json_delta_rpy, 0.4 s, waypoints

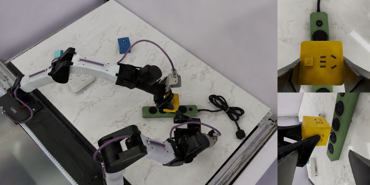R 374 -318 117, 79 51 -34, -17 -36 -92, 86. L 433 -222 105, 58 -63 -52, -72 -70 5, 60. Camera -149 -602 1175, 40 40 -83, 71 -70 0

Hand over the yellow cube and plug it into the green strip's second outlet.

{"right": {"position": {"x": 4.6, "y": -15.1, "z": -10.2}, "rotation": {"roll": 9.7, "pitch": 5.6, "yaw": -1.3}}, "left": {"position": {"x": 17.0, "y": -2.1, "z": 11.9}, "rotation": {"roll": -1.3, "pitch": -6.3, "yaw": 3.4}, "grip": 0.22}}
